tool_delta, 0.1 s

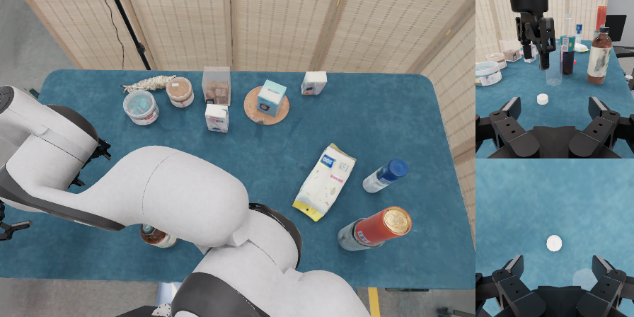R -395 710 249, 1 100 0, 62 0 79, 85. L -547 706 150, 92 26 29, 30 0 -95, 85. Camera 840, -1 93 36, 100 1 0

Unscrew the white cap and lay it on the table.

R500500500500500500501 L500500500500500500501
